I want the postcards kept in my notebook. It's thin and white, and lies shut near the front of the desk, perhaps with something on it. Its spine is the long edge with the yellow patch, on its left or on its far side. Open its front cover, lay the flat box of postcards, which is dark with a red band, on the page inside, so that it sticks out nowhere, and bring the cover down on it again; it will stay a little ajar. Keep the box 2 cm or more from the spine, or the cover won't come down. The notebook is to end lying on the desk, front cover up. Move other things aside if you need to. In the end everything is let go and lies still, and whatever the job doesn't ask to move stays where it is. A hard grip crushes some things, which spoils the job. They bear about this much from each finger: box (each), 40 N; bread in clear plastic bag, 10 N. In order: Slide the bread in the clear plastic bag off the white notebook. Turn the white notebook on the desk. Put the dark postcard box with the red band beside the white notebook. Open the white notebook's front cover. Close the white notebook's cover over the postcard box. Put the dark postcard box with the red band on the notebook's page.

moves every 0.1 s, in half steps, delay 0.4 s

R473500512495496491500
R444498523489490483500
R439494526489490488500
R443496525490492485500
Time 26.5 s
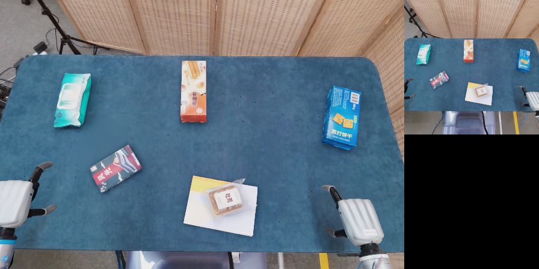C567 R593687271454585526490466594103e615600203 L403676286540580545501450587105e380606207

R437500526488490481500
R438496524490490489500
R439498521490492489500
R434502521489492483500
R428498522489490488500
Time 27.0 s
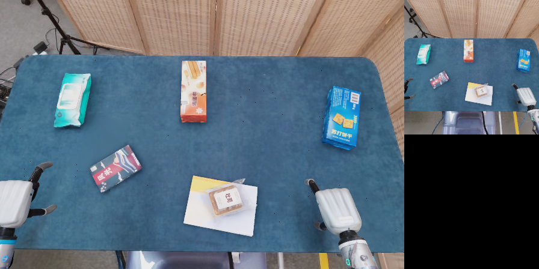C567 R579687277468594514477478595103e614598211 L403676286540580545501450587105e380606207

R431500516490492489500
R430502512491492487500
R428504509490492489500
R429504506491494491500
R427504503492496489500
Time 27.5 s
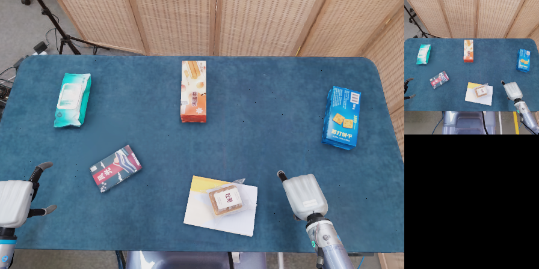C567 R564686282481598503467491594103e608600226 L403676286540580545501450587105e380606207

R427506498493494490500
R427506495494494492500
R431508494494496492500
R435506493496496493500
R460504496
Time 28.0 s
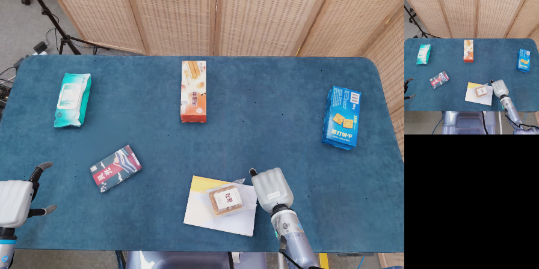C567 R546688283492600495461502592103e595607241 L403676286540580545501450587105e380606207

R469504496498498496500
R470504498
R464502496496498497500
R474502498
R478502498499498498500
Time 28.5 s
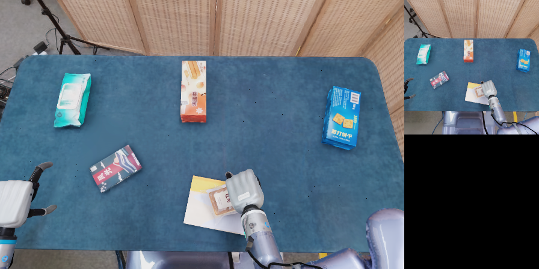C567 R534689281498600491459507591103e581613249 L403676286540580545501450587105e380606207

R483502498
R486500499499498498500
R488500499
R487502500
R486502499499500498500
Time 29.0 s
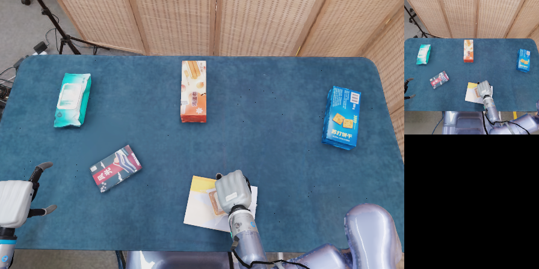C567 R527690281500599489458510590103e574615251 L403676286540580545501450587105e380606207

R490500498
R496500500
hold
hold
hold
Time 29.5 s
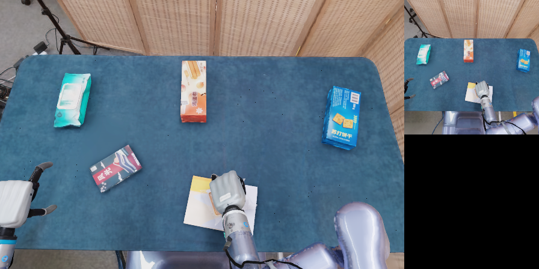C567 R524691280501599488457511590103e571616252 L403676286540580545501450587105e380606207

hold
R498504501
R500510500
R499512498
R499510498
R500510500
R502512499
R502514499
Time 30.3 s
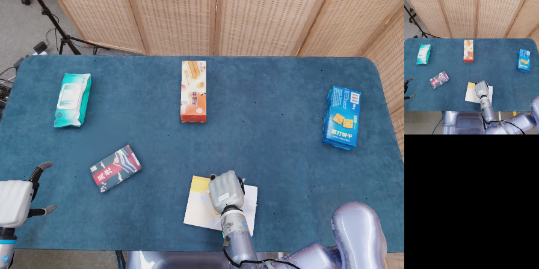C567 R524692280501599489457511590103e570617252 L403676286540580545501450587105e380606207

R502510499
R502510499
R500512500
R499514498
R501508497
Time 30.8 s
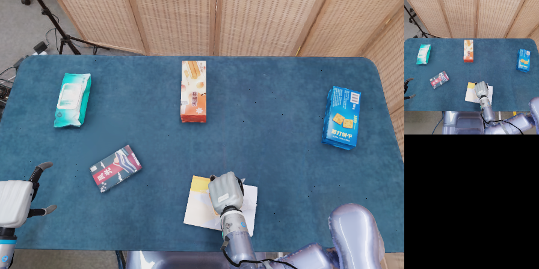C567 R524694280501599489457511590103e570619252 L403676286540580545501450587105e380606207

R502510499
R502512499
R502510499
R502510499
R500512500
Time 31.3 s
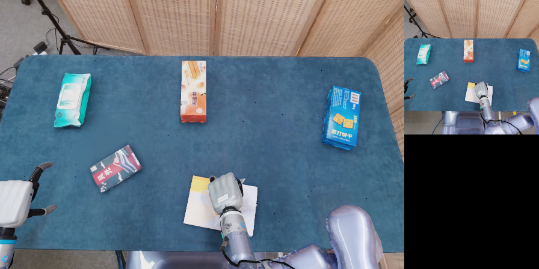C567 R524697281501599489457511590103e570620251 L403676286540580545501450587105e380606207

R501512497
R499510498
R502510499
R502508499
R502508499
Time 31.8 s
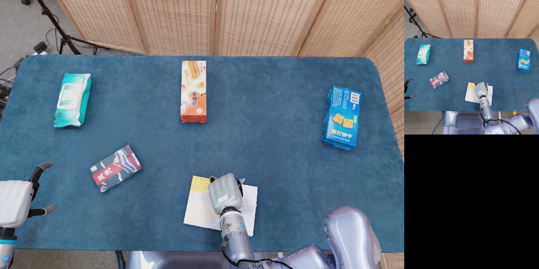C567 R524699280501599489457511590103e570621251 L403676286540580545501450587105e380606207

R500508500
R501508497
R501508497
R502508499
R500506500
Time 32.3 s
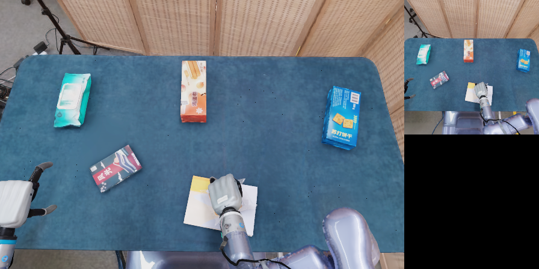C567 R524701281501599489457511590103e570622250 L403676286540580545501450587105e380606207

hold
hold
hold
hold
R502502499500500500495
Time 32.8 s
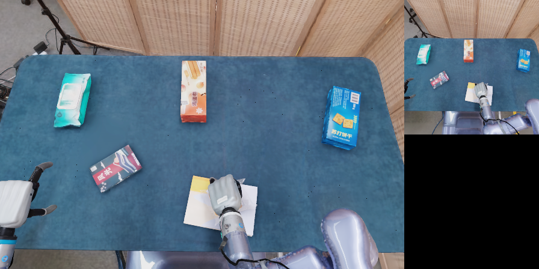C567 R524702280501599489457511590103e569623250 L403676286540580545501450587105e380606207

R502502499499500498495
R500500500499500498493
R500500500500500500493
R498498501500498500493
R500500500500500500493
R500500500500500500493
R500500500500500500495
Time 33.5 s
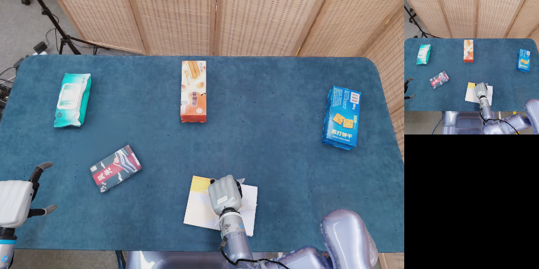C567 R524703280501599488457511590094e569623250 L403676286540580545501450587105e380606207

R500500500500500500495
R500500500500500500507
hold
hold
hold
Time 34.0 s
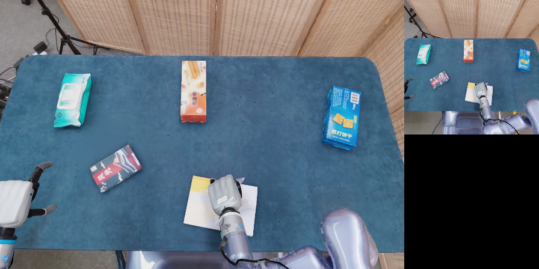C567 R524702280501599488457511590093e569623250 L403676286540580545501450587105e380606207

R500494500
R500486500
R504478503
R505472504500500500495
R509470509502500499495
R513468511502500499495
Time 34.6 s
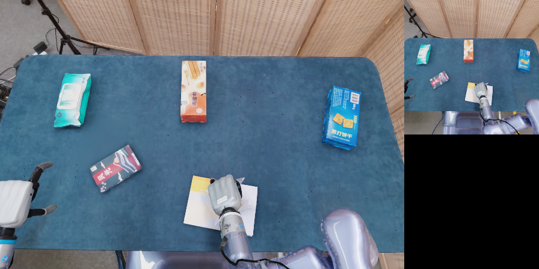C567 R524701280501599488457511590090e570622250 L403676286540580545501450587105e380606207

R509480509500500500495
R503492505500500500495
R500498500500500500495
R500500500500500500495
R500500500500500500495
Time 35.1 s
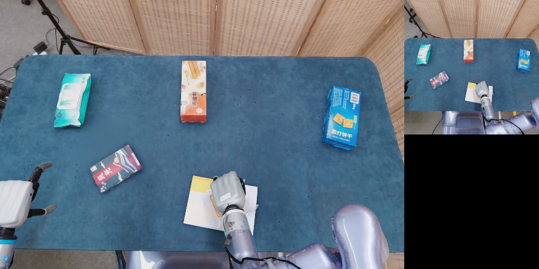C567 R526695282502599488458511590078e572618251 L403676286540580545501450587105e380606207

R500500500500500500495
R500500500500500500495
R500500500500500500495
R500500500500500500495
R500500500500500500495
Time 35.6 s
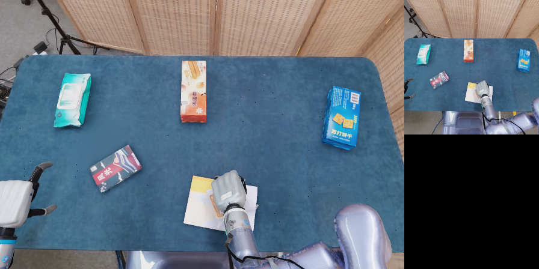C567 R526695282502599488457512590066e572617252 L403676286540580545501450587105e380606207

R500500500500500500495
R500500500500500500495
R500500500500500500495
R500500500500500500495
R500500500500500500495
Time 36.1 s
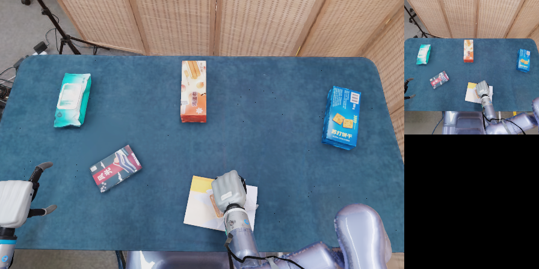C567 R526695282502599488457512590054e572617252 L403676286540580545501450587105e380606207

R500500500500500500495
R500500500500500500495
R500500500500500500495
R500500500500500500495
R500500500500500500495
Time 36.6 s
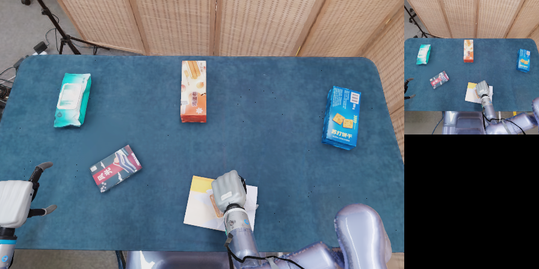C567 R526695282502599488457512590043e572617252 L403676286540580545501450587105e380606207

R500500500500500500495
R500500500500500500495
R500500500500500500495
R500500500500500500495
R500500500500500500495
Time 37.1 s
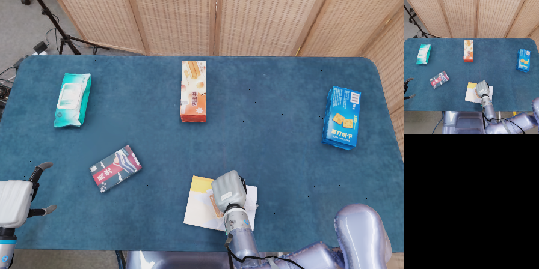C567 R526695282502599488457512590031e572617251 L403676286540580545501450587105e380606207

R500500500500500500495
R500500500500500500495
R500500500500500500495
R500500500500500500495
R500500500500500500495
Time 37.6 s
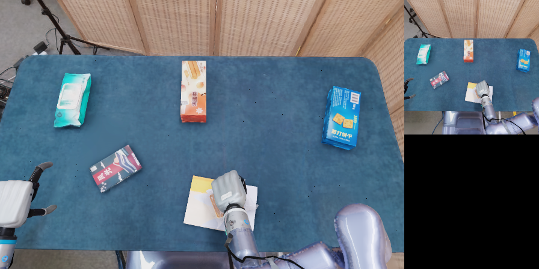C567 R526695282502599488457512590018e572617251 L403676286540580545501450587105e380606207

R500500500500500500495
hold
hold
hold
R508480502504484500540
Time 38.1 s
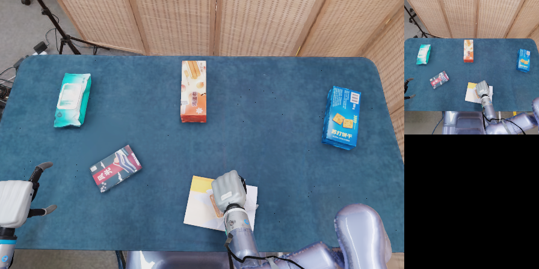C567 R526695282502599488457512590000e573616251 L403676286540580545501450587105e380606207

R516462505509468500540
R521470500511464499540
R515488490508462498530
R510500481508462498520
R511500483508462498509
R510500481508462498500
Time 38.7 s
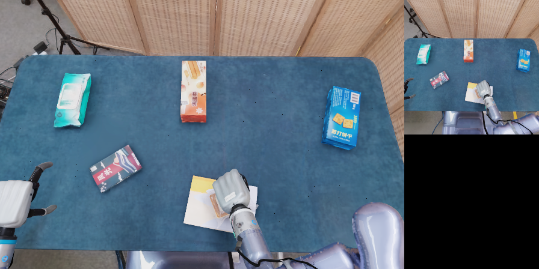C567 R528690282503600494443507582041e580610250 L403676286540580545501450587105e380606207

R511498483511462499500
R509502479509462500500
R509502479508460498500
R506502477510460497500
R507502474512460496500
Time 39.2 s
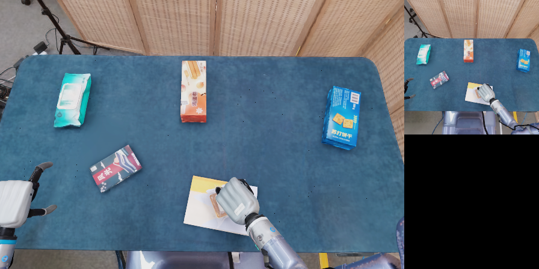C567 R530690278504600503419502558058e592602245 L403676286540580545501450587105e380606207

R505504470510460497500
R503504471510460497500
R498504467512460496500
R496504463512462496500
R495504464511462499500
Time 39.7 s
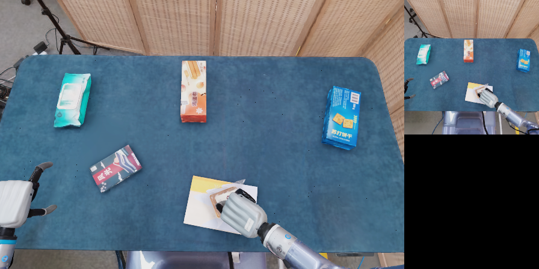C567 R531690272502599511404499527058e598596240 L403676286540580545501450587105e380606207

R495506469509464500500
R494506480506476499500
R495510487504484500500
R497514490503486501500
R498514492502486499500
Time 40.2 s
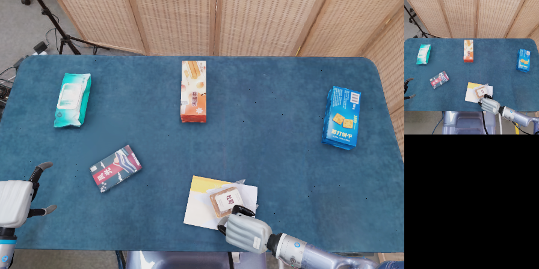C567 R530692263498598520400500495058e598595241 L403676286540580545501450587105e380606207

R497510495502488499500
R497510495503490501500
R498510492503490501500
R498510492502492499500
R499508494502494499500
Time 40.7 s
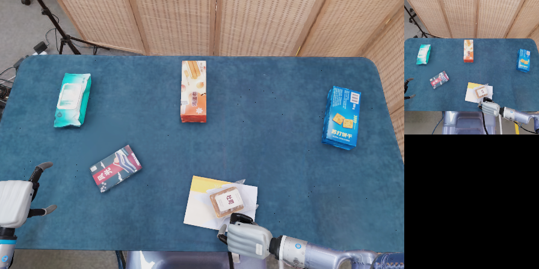C567 R530695261496597522401500483058e596597242 L403676286540580545501450587105e380606207

R499504498
hold
hold
hold
hold
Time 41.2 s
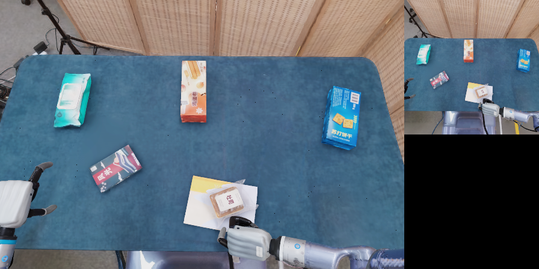C567 R530697260495597524403501477058e595600243 L403676286540580545501450587105e380606207

R498514501498496501500
R499530503
R499532507502494499500
R499526507
R498516513
R495506516
R494500519
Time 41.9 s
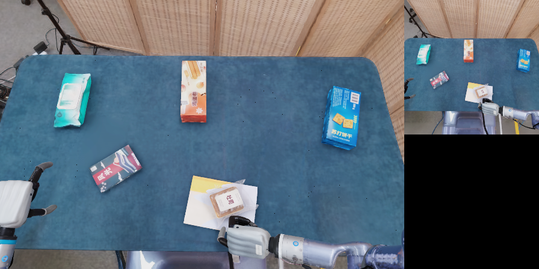C567 R529702261494597524403501475058e593603244 L403676286540580545501450587105e380606207

R494498519
R492498520500502500500
R491498521500506500500
R487500527500510500500
R484500529500514500500
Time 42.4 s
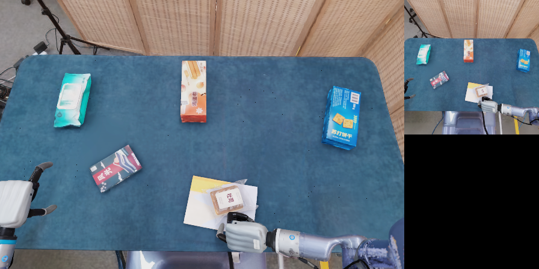C567 R529704264495597524403501474058e591605245 L403676286540580545501450587105e380606207

R482498539501518502500
R480498544501520502500
R482500555500526500500
R483500561498528501500
R484500565498530501500
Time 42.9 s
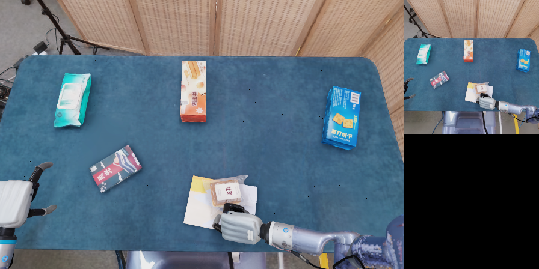C567 R526704271497597524401501483058e590606246 L403676286540580545501450587105e380606207

R485500567500530500500
R489500565498530501500
R493500565498530501500
R496502565498528501500
R499506566498528501500
